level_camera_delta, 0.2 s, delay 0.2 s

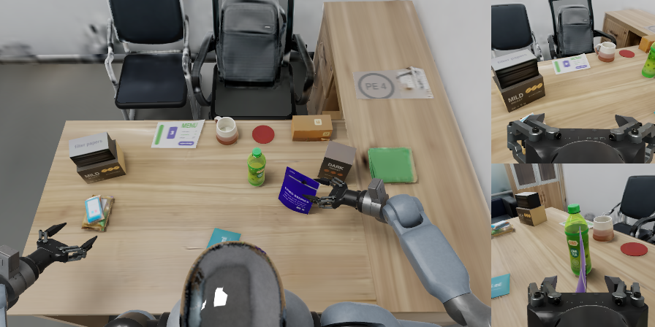R 197 1044 507, -78 43 46, 55 12 83, 71. L -473 948 334, 32 58 75, 93 -2 -38, 103. Camera 1197, -1 87 50, 100 1 0

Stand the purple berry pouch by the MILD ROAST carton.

R483517510500500500499
